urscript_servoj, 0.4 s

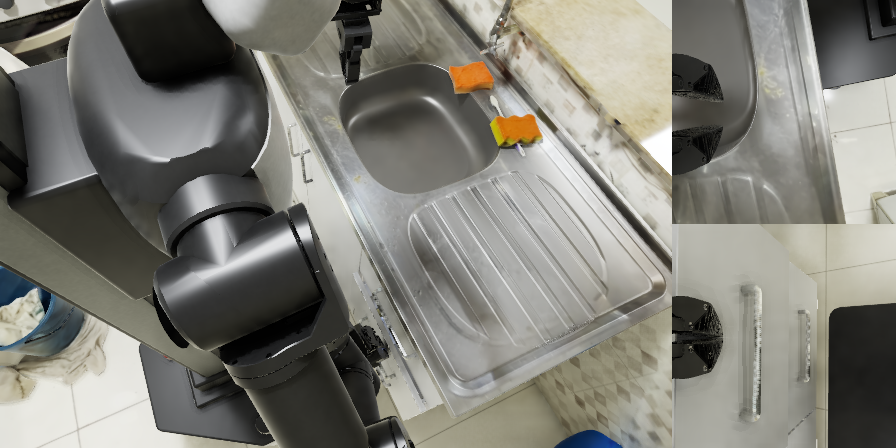R joints -12 -44 82 -84 101 4 41, 223 -221 -292, 40 0 -92, -1 100 0, 0. L joints -74 66 -80 -105 -19 -61 -85, 351 296 101, -2 10 -99, 20 98 9, 22. Camera 23 -383 819, 19 43 -89, 91 -40 0
servoj([-0.2146, -0.7633, 1.4300, -1.4732, 1.7715, 0.0650, 0.7128]) # right
rq_move(255) # right
servoj([-1.2882, 1.1575, -1.3963, -1.8274, -0.3350, -1.0660, -1.4825]) # left
rq_move(193) # left

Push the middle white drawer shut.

servoj([-0.2241, -0.7443, 1.3671, -1.4502, 1.7739, 0.0084, 0.6965]) # right
rq_move(191) # left
